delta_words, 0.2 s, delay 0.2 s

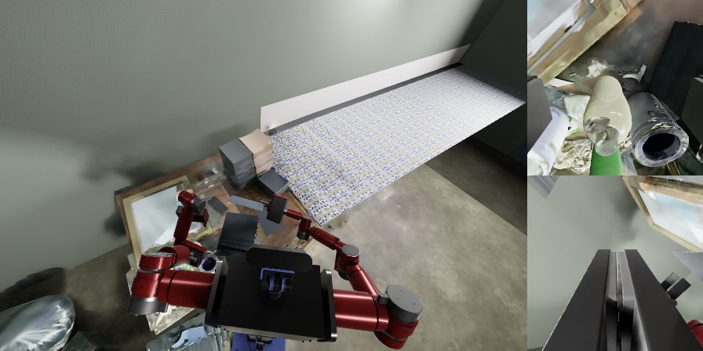R 22 1053 655, -88 14 44, -24 67 -70, 1. L -341 1102 541, 3 100 0, 99 -3 -11, 78. Camera 1370, 2 77 63, 100 -3 0

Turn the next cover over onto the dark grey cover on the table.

R right 20 down 4 away 38 tipnear 25 cw 15 tipleft 15 close 1 L close 1
